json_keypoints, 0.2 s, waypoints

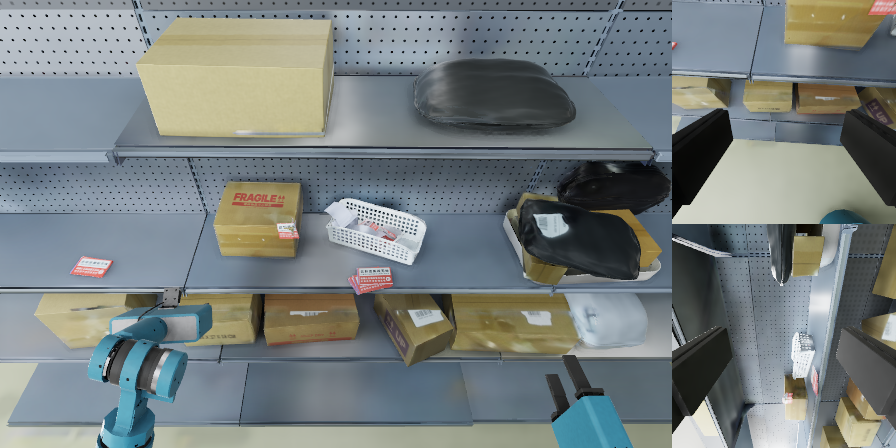R 564 -186 135, 100 0 0, 0 0 -100, 72. L 678 539 174, 68 4 -73, 5 -100 0, 72. Base. Camera 243 244 873, 69 -1 -72, -1 -100 0
{"right": {"points": [443.6, -186.3, 135.5, 563.8, -186.5, 181.0, 563.4, -186.3, 89.0]}, "left": {"points": [596.2, 534.7, 261.7, 680.4, 493.1, 174.0, 675.8, 585.0, 174.2]}, "base": [0.0, 0.0, 0.000]}

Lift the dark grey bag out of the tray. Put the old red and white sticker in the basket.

{"right": {"points": [443.6, -186.3, 135.5, 563.9, -186.6, 180.9, 563.4, -186.3, 88.9]}, "base": [8.8, -4.2, -0.006]}
